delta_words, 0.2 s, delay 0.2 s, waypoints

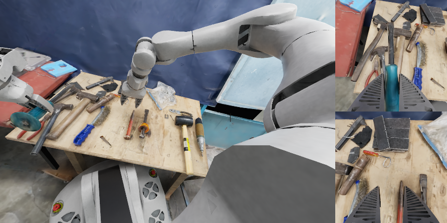R -87 502 535, -17 95 25, 98 15 9, 62. L -376 445 370, 8 92 37, 100 -8 0, 39. Base. Head -27 47. Camera 577, 16 68 71, 97 -23 0

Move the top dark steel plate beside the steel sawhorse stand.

R left 6 down 1 away 17 tipaway 2 ccw 1 tipright 1 open 2 L right 0 tipaway 0 close 39 B500500499 E500498
